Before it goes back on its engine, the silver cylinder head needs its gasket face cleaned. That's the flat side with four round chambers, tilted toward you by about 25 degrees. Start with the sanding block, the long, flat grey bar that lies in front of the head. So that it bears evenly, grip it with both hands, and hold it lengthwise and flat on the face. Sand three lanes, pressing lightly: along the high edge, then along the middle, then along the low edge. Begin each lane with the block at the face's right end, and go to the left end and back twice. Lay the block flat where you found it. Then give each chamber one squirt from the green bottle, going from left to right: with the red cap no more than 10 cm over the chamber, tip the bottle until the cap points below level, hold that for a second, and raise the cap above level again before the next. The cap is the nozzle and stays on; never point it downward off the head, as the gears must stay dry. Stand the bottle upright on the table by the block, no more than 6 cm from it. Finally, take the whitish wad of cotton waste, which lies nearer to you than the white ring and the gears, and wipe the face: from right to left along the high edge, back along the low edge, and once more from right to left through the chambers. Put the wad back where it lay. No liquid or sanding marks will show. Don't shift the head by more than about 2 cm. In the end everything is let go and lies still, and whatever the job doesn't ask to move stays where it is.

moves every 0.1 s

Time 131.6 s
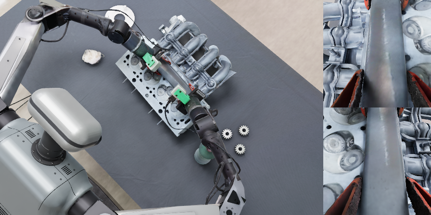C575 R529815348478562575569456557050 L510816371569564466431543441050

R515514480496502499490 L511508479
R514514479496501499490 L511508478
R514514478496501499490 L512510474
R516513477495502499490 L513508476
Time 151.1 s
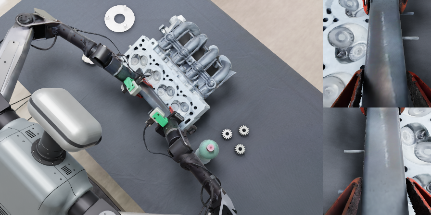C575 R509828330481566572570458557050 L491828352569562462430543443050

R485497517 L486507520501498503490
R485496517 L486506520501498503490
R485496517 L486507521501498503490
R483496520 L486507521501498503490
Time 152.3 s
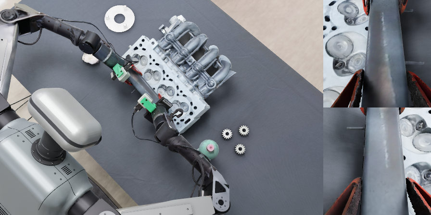C575 R499828343482567572570458557050 L481828365569561461430543443050

R483495516 L485509522502498503490
R483495516 L485508522502498503490
R482495517 L485509522502498503490
R482494517 L484509523502498503490
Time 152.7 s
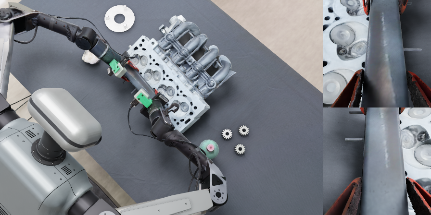C575 R496828347482567572571458557050 L478828369569561461430543443050

R482495518 L483509523502498503490
R478495522502498501490 L482509525502498503490
R478495522 L480509527502497504490
R478495521 L482509524502498504490
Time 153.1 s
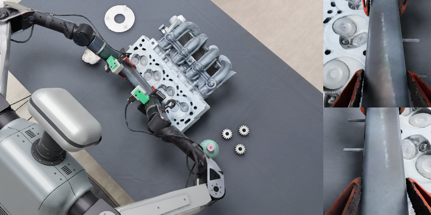C575 R492828352482567572570458557050 L474828373569561461430543443050

R478496521 L481509527502497503490
R489496508 L491509513502498503490
R497496498 L498509503502498503490
R502496492 L503509497502499502490
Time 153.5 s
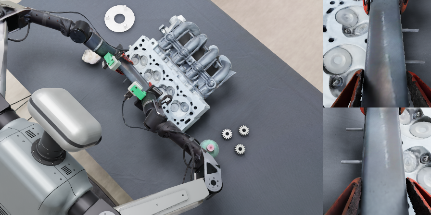C575 R490828354482567572570457557050 L472828376569563463430543442050

R505497489 L505508494
R508498487 L507508491
R508500487 L507508491
R508501487 L507508491
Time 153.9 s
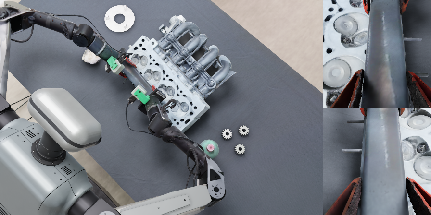C575 R493828351481566573570457557050 L475828372569563464431543442050

R508500486 L507508490
R510499486 L510509487
R511499485 L511506488
R510501486 L509507489
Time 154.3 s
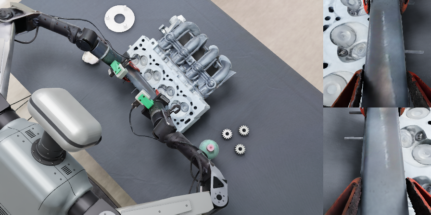C575 R497828346481565573570457557050 L479828367569563464431543442050

R510502486 L508508489
R510502485 L508507488
R510502485 L508507488
R511503485 L509507487
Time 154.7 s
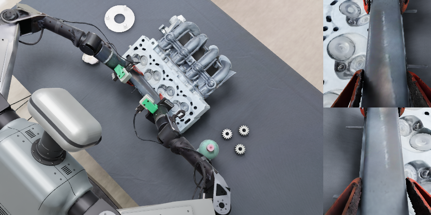C575 R501827342480565574570456557050 L483828363569562464431543442050

R510503485 L508507488
R510502484 L508506487
R510503485 L508507488
R511503485 L508507487
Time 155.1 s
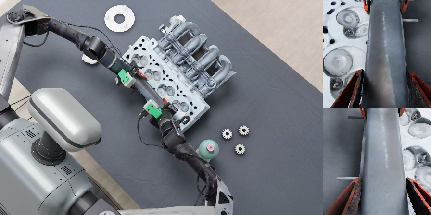C575 R504827338480565574570456557050 L486828359569562464431543442050

R511504485 L508507488
R511504485 L509506487
R511504484 L509506487
R511504484 L509506486
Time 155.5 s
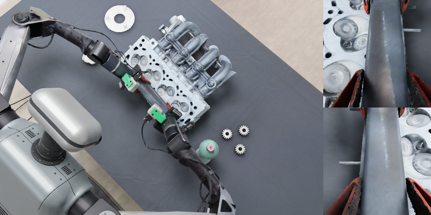C575 R508827333479564574569456557050 L490828354569562464431543442050

R512505485 L509506487
R511505485 L508506487
R512504484 L510507485
R515505483 L511506485
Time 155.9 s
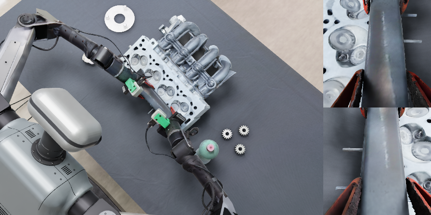C575 R512828328479564574569457557050 L494828349569562464431543442050

R514505484 L511506486
R513504485 L510506487
R513504485 L510506487
R512504485 L510507487
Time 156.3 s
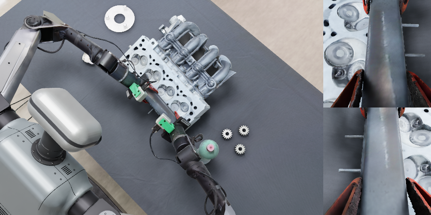C575 R515828324479564574569457557050 L498828345569562463431543442050

R512504485 L510507487
R505503494 L502506496
R497503503 L495507506
R493503509 L490506512
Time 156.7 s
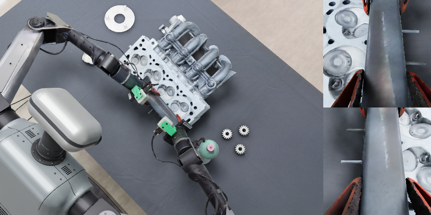C575 R517828322480565573570457557050 L499828343569562463430543443050

R490502512 L487505515
R489502515 L486506517501499503490
R489501515 L486506518501499503490
R489500515 L486506518501498502490
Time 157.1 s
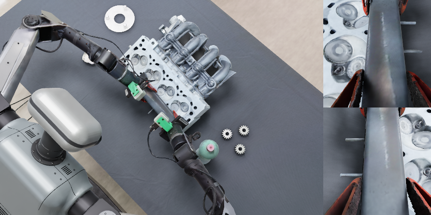C575 R513828325480565573570458557050 L495828346568562462430542443050

R488500515 L486505518501498502490
R485501521 L484506522502498503490
R486500521 L483507524502498503490
R488499517 L486506521501498503490
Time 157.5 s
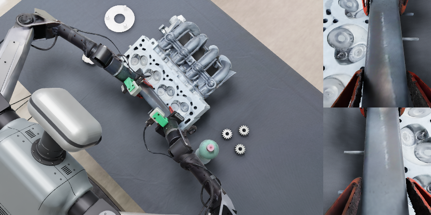C575 R509828330480566573570458557050 L491828351569562462430543443050

R488499516 L486505520501498503490
R487499516 L486506519501498503490
R488500517 L486507520501498503490
R488500517 L486507521501498503490
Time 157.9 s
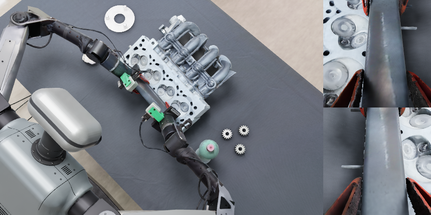C575 R506828334480566573570458557050 L488828355569562462430542443050

R487500516 L486507520501498503490
R485500520 L485507522502498503490
R484499520 L483507525502498503490
R482501528 L482509528503497503490
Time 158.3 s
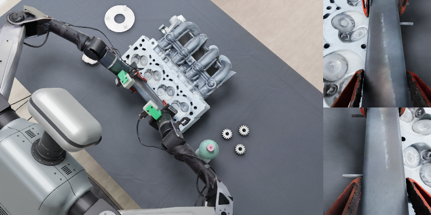C575 R504828336480566572571458557050 L486828357568561460429542443050

R483499526 L481509530503497503490
R482501525 L482509526502497504490
R482499525 L480509529502497504490
R483500520 L484509523502498503490
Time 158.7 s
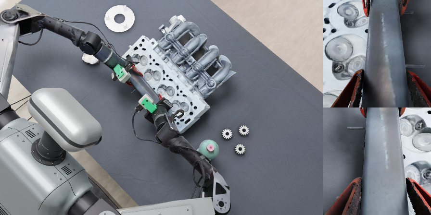C575 R499828343481566573570458557050 L481828364569561461430543443050

R484501520 L483509524502497504490
R485500517 L484508522502498503490
R485500516 L484508521502499503490
R485500516 L483508521502498503490
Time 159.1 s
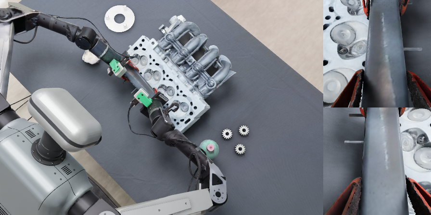C575 R495828348481566573570458557050 L477828369569561462430543442050

R485500516 L484508521502498503490
R484500516 L484509521501499503490
R482500520 L483508523502499503490
R482499520 L481508526502498503490
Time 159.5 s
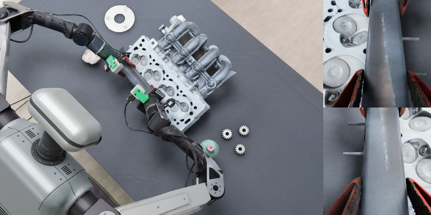C575 R492828352481566573570458557050 L474828373569561461430543443050

R481499520 L482508524502498503490
R488498511 L487508517502497504490
R500500498 L498508504502498503490
R505499491 L503508497502499502490
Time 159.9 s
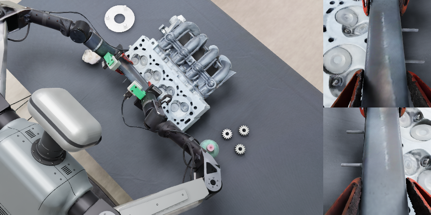C575 R490828355481566573570457557050 L472828376569563463430543442050

R508500487 L506507494
R510499485 L507507491
R510499485 L507507491
R510501485 L507507491
